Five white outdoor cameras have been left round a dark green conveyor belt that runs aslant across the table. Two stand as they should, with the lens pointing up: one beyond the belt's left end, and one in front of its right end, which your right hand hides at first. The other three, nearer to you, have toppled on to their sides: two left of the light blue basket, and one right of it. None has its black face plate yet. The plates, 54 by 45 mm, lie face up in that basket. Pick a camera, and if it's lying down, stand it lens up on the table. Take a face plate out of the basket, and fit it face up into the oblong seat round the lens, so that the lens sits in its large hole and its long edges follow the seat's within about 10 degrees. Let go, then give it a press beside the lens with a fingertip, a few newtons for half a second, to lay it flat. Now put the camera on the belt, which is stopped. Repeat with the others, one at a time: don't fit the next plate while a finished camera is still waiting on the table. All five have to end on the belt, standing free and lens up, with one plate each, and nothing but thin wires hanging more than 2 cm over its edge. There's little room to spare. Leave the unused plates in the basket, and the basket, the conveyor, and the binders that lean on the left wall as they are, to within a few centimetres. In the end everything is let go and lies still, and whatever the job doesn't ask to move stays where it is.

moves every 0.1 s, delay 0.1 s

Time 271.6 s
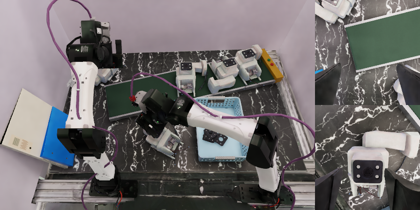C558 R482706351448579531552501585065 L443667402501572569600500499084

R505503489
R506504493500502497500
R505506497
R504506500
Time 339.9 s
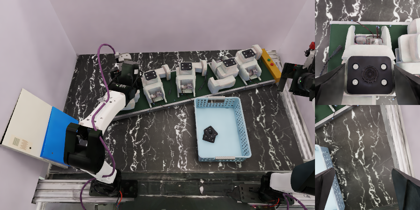C558 R617679374520572567596500472089 L454702405477556579597503526065

L493481506509494501490
L494481506509494501490
L494482505509495501490
L495485504507496500490
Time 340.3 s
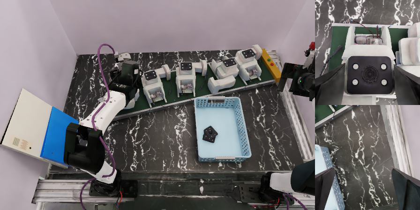C558 R617679374520572567596500472089 L454701406475554580596502528065

L496489502505497500490
L497494500
hold
L500503499
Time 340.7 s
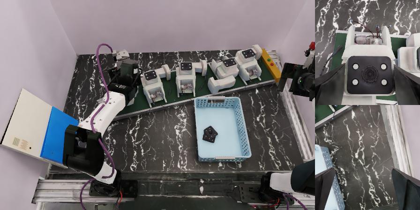C558 R617679374520572567596500472089 L453697407472548583595501532065

L501504499
L501504499
L501504499
L501503499
L501502499
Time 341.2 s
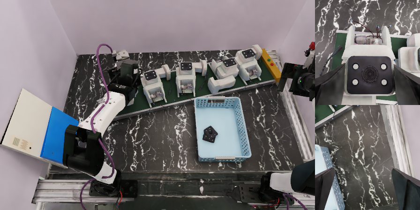C558 R617679374520572567596500472089 L452697407472549583595501532065

L501502499
L501502499
L501502499
L501506500
L500509501
L499518504
L498523508
L499519509
L500519511
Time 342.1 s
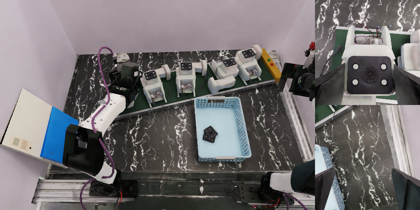C558 R617679374520572567596500472089 L452701406471550582595502532065

L499519512
L498519512
L498517510
L498515509
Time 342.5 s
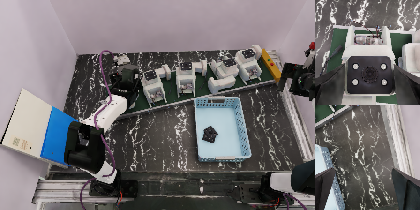C558 R617679374520572567596500472089 L452705407472549582595501532065

L499514508
L499514508
L499515507
L499515507
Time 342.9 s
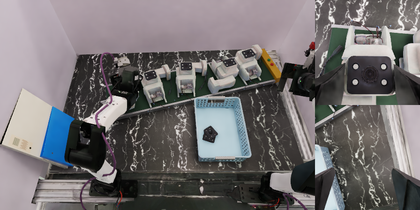C558 R617679374520572567596500472089 L452708408472549583595500532065

L499514506
L499511506
L499510506
L499508506
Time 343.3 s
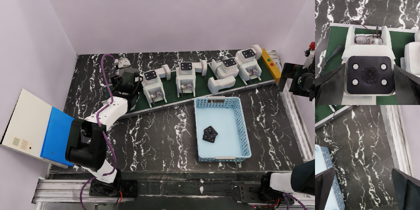C558 R617679374520572567596500472089 L452710408472549583595500532065

L499507506
L499508505
L498508505
L499507505
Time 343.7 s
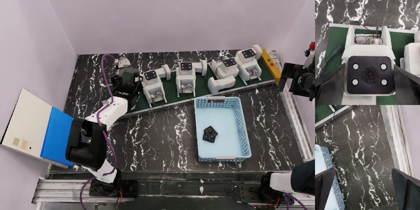C558 R617679374520572567596500472089 L452710408472549583595500532065

L499504503
hold
hold
hold
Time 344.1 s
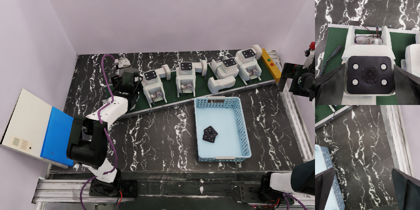C558 R617679374520572567596500472089 L452711409472549583595500532065

hold
L500501499500499500526
L500501499500499500526
L500501499500499500525
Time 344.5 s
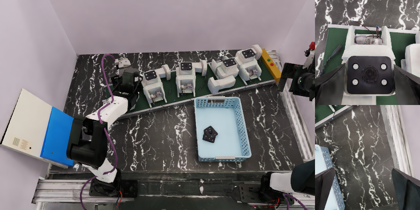C558 R617679374520572567596500472089 L452711410473548583595500531075

L499503498
L499505496
L499505496
L499505496
L499502495
L499498494
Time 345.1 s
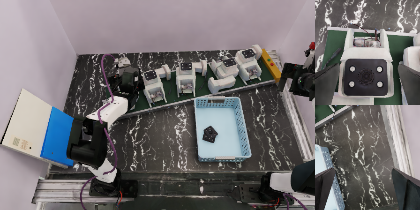C558 R617679374520572567596500472089 L452710410473547584595499531089

L500489492
L501479491
L502461489
L504443488503500498500
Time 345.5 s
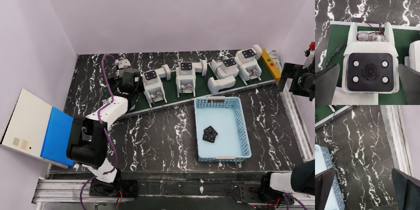C558 R617679374520572567596500472089 L451712408471551581595503532089

L503434480505500498500
L501437470504499498500
L498452459
L496465455
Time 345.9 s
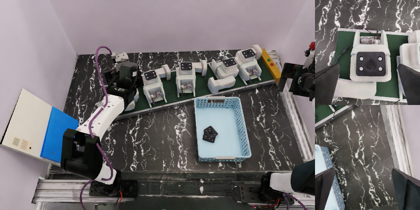C558 R617679374520572567596500472089 L452695403472548583595501531089

L495475457
L496484469
L497490473
L497495476
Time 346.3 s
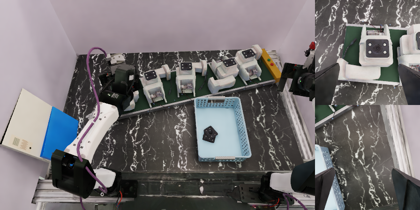C558 R617679374520572567596500472089 L451687393472547584595501531089

L498496476
L497495477
L497497479
L498501483
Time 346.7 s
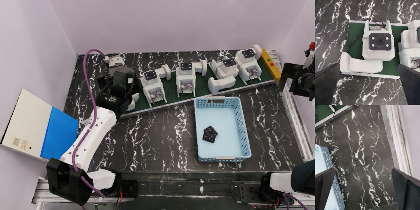C558 R617679374520572567596500472089 L451684388472547584595501531089

L498502485
L499502486
L498500485
L498499485
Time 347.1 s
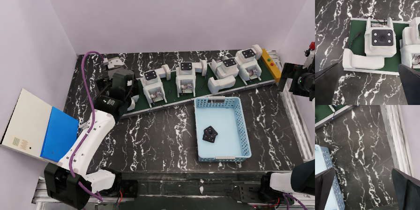C558 R617679374520572567596500472089 L450684385472548583595501531089

L498500488
L499501491
L499503493
L500503494
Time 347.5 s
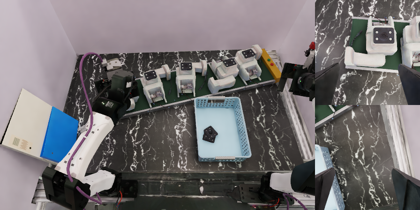C558 R617679374520572567596500472089 L450683383472548583595501532089

L500503495
L500502495
L500502495
L499501496
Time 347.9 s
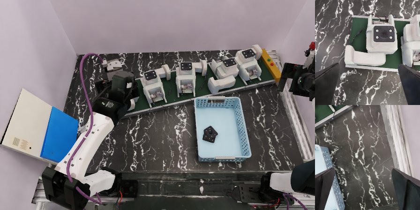C558 R617679374520572567596500472089 L450683382472548583595501532089

L499500498
hold
hold
hold
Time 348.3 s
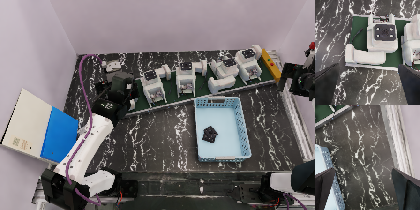C558 R617679374520572567596500472089 L450683381472548583595500532089

hold
hold
hold
hold
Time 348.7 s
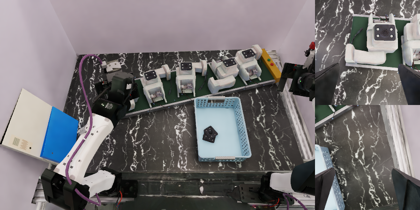C558 R617679374520572567596500472089 L450683381472548583595500532089

hold
hold
hold
hold
